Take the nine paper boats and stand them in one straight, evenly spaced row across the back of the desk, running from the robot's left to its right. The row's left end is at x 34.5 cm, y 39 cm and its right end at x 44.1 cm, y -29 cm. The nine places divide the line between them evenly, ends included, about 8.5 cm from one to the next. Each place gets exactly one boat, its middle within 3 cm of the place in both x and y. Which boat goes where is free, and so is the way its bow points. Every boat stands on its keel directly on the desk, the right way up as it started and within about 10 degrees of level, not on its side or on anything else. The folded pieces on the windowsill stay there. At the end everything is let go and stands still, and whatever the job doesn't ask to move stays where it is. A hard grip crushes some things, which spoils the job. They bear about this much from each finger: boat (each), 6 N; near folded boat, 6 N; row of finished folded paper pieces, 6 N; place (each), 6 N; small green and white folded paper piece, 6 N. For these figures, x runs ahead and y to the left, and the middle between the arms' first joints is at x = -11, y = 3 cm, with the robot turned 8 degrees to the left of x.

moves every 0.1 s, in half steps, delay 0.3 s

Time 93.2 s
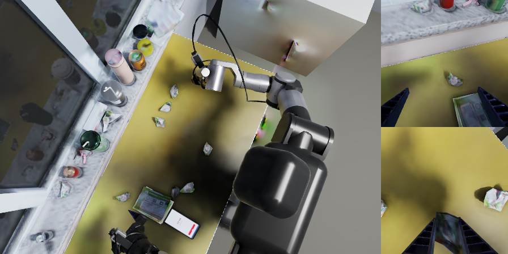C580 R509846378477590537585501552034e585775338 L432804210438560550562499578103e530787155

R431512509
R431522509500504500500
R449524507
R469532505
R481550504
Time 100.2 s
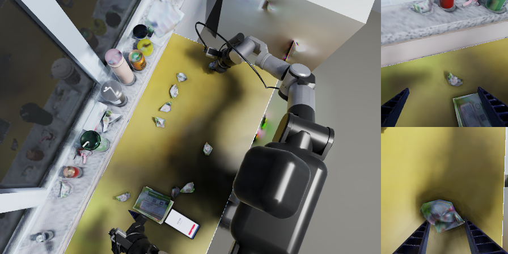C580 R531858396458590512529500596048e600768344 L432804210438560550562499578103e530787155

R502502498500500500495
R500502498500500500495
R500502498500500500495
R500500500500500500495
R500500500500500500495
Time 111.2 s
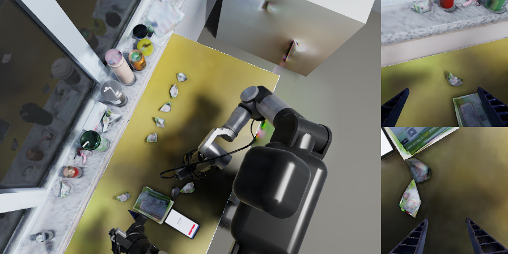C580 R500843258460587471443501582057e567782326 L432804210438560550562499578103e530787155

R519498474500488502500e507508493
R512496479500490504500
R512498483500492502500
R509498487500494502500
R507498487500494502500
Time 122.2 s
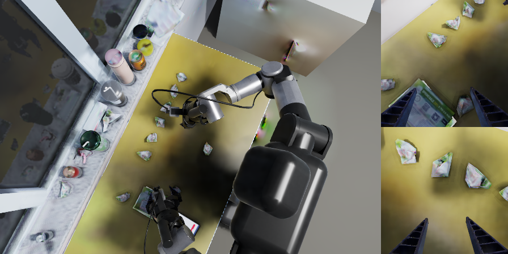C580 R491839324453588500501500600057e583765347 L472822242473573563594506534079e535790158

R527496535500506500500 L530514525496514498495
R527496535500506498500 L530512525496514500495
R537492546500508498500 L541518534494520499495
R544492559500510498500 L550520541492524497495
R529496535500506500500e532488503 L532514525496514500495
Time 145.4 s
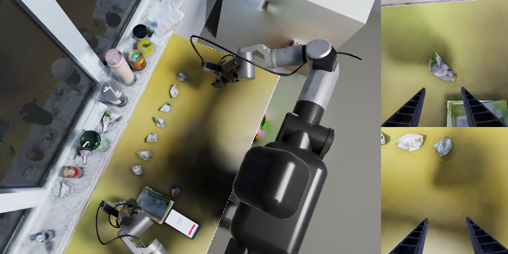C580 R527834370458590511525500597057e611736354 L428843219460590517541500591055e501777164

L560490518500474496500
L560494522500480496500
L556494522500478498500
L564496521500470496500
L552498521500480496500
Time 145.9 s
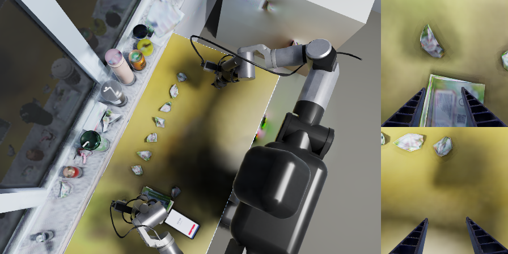C580 R527834370458590511525500597057e611736354 L443841224460591510522500597055e506782166

L550498519500480498500
L562500520500472498500
L552502521500480496500
L551502517500480496500e508508521
L560500518500474498500e511510525
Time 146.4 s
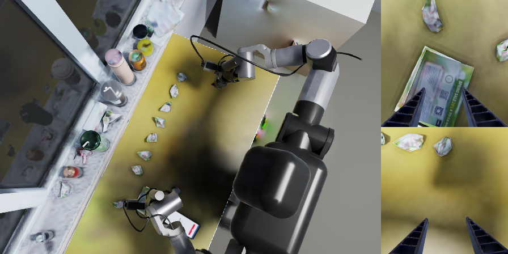C580 R527834370458590511525500597057e611736354 L459841228462592499496500600055e511787173

L554500522500480498500
L554502522500484496500
L560502520500482498500
L556500518498486502500
L537500514e452464515
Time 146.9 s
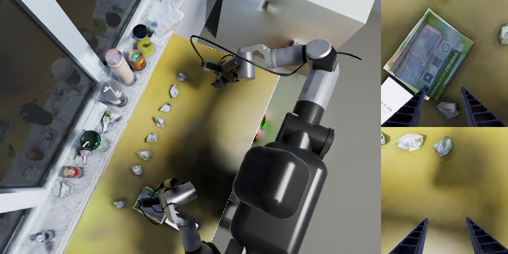C580 R527834370458590511525500597057e611736354 L472841232467594492475499597055e510787178

L527498511e468474515
L531498511
L533500511
L527502511e482486518
L521500510e478480518
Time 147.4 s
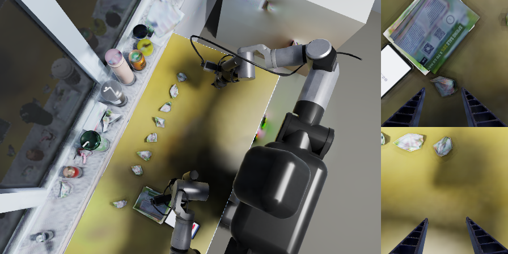C580 R527834370458590511525500597057e611736354 L484842236466594489469500595055e496777179

L513498507
L512500505
L512500505
L512500505e476476516
L514500505e470468519
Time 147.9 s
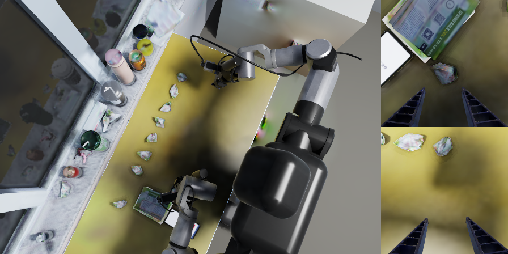C580 R527834370458590511525500597057e611736354 L488842237466594489469500595055e493775182

L504498504
L506500503
L504498502
Le489486509
Le489486509
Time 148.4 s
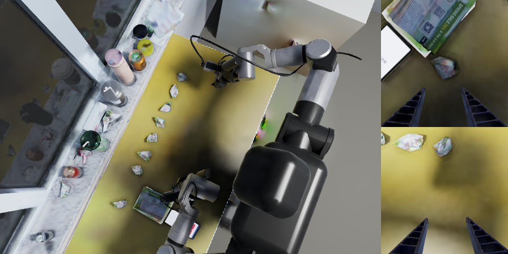C580 R527834370458590511525500597057e611736354 L491842238466594489469500595055e490772184

L496500502
hold
hold
hold
L490520501500498500500
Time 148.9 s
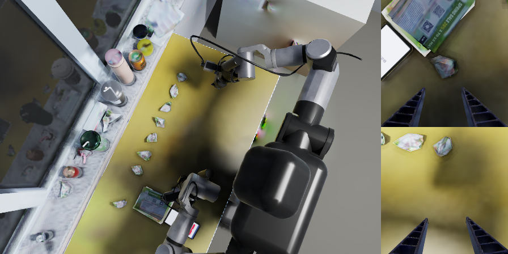C580 R527834370458590511525500597057e611736354 L491842238466594489470500595055e490771185

L478542498
L475552493
L475554489498498500500e494492501
L481546490e492490503
L481536490
L489526493
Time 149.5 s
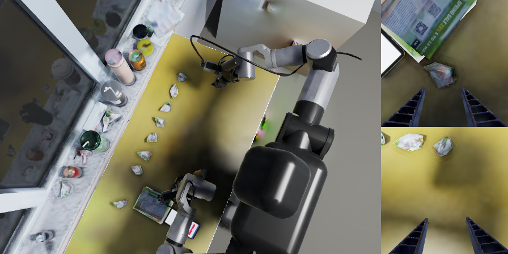C580 R527834370458590511525500597057e611736354 L487852238467594490469500595055e490771184

L493520493
L496510498500500500495
L500504500500500500495
L502502500500500500495
L502502500500500500495
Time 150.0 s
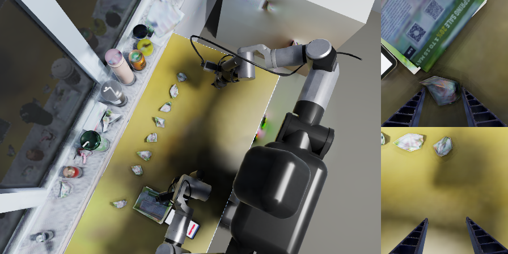C580 R527834370458590511525500597057e611736354 L484858237466594489468500595055e490771184

L500500498498500500495
L500500500500500500495
L500500500500500500495
L500500500500500500495
L500500498500500500495
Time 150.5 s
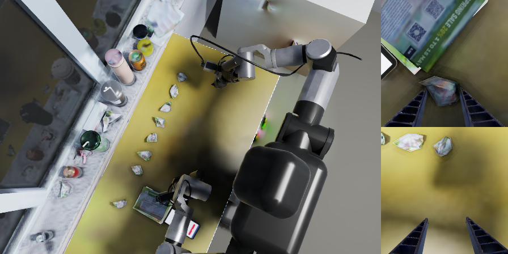C580 R527834370458590511525500597057e611736354 L484858237467594489468500595048e490771184

L500500498500500500495
L500500500500500500495
L500500500500500500495
L500500500500500500495
L500500500500500500495
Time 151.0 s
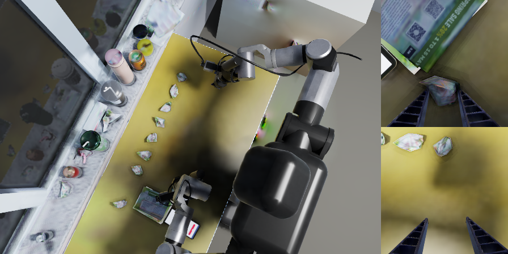C580 R527834370458590511525500597057e611736354 L484858237466594489468500595042e490771184

L500500500500500500495
L500500500500500500509
L500494500
L500488500
L498468502
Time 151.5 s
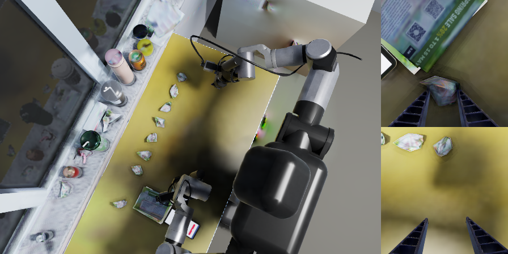C580 R527834370458590511525500597057e611736354 L484858237466594489468500595041e489771184

L498452502
L498444504e476466504
L498444504e473462507
L496466504
L498490504
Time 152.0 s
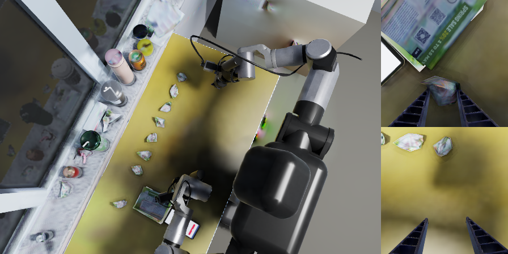C580 R527834370458590511525500597057e611736354 L485850236467594488467501595041e488768184

hold
hold
L470498503
L439498506500504500500
L447498503
L449500503500502502500
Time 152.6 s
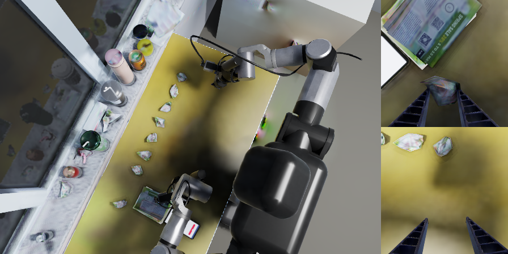C580 R527834370458590511525500597057e611736354 L483846237467594489469500595041e485763184

L439500506500506500500
L421496506500506500500
L451498503
L451498503500502502500
L439500506500506500500
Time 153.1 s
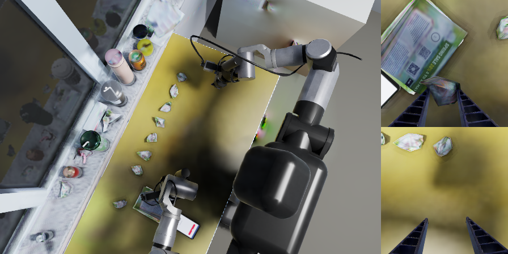C580 R527834370458590511525500597057e611736354 L466845238467594490474501597041e482759183

L423498504502506502500
L450498501
L452498501500502500500
L437498508500506500500
L423496508500504502500
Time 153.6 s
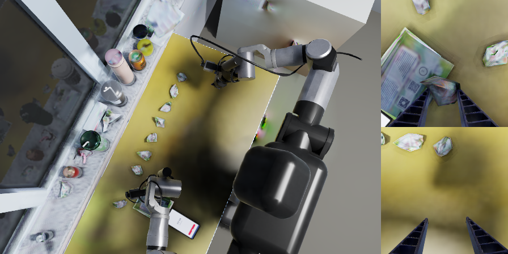C580 R527834370458590511525500597057e611736354 L454845239465594492478500598041e481756184

L453498505
L453506503502502500500
L443516506502506500500
L433516503500504502500
L453534505e512526535
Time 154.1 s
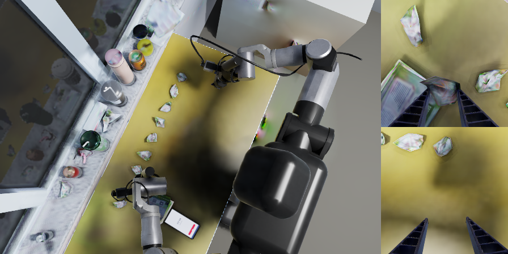C580 R527834370458590511525500597057e611736354 L438847240466594494484500599041e481756188

L470554503
L490552497
L495534493
L500518498500500500515
L502508498500500500515
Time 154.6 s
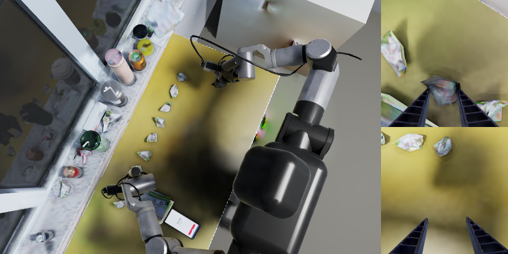C580 R527834370458590511525500597057e611736354 L430855241465594495485500599041e483760194

L500502500500500500510
hold
hold
hold
hold
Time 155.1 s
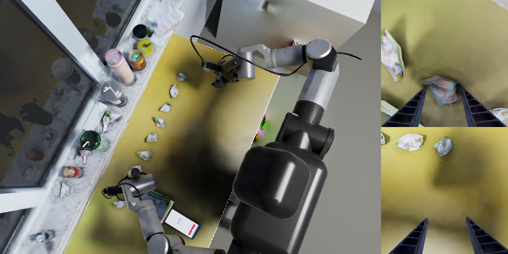C580 R527834370458590511525500597057e611736354 L429857241465593495485500599054e483760194

L508484501
L514466501
L518444504
L521430508
L525420511
L529414511
L527418511
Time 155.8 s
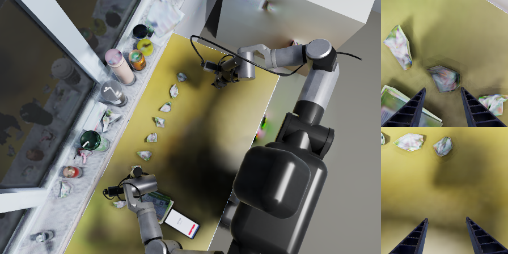C580 R527834370458590511525500597057e611736354 L433848241465594494484501599054e481757190

L523424508e494482483
L512456505e499496492
L504486504
hold
hold
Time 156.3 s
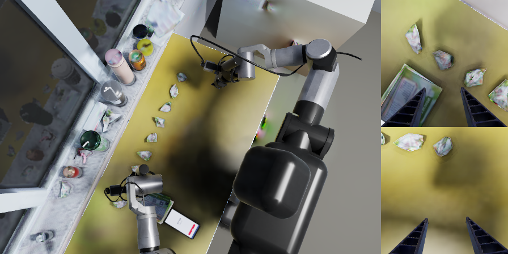C580 R527834370458590511525500597057e611736354 L440830243465594495485500599054e479751185

hold
hold
hold
hold
hold
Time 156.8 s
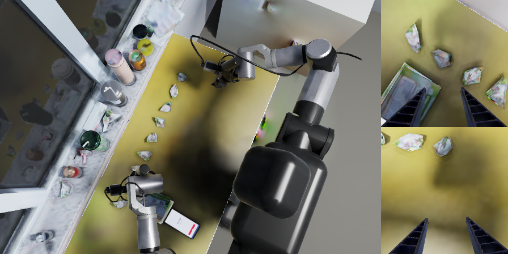C580 R527834370458590511525500597057e611736354 L440830243465594495485500599054e479751185

hold
hold
hold
hold
hold
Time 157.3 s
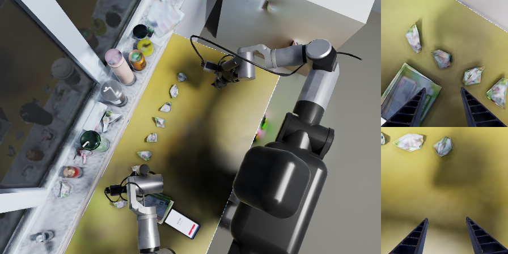C580 R527834370458590511525500597057e611736354 L440830243465594495485500599054e479751185

hold
hold
hold
hold
hold
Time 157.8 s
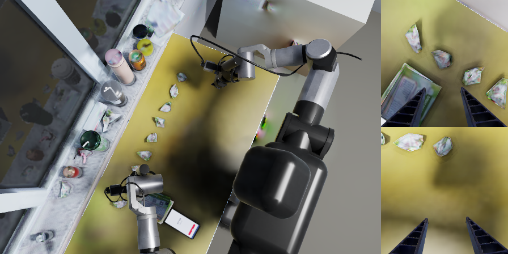C580 R527834370458590511525500597057e611736354 L440830243465594495485500599054e479751185

done
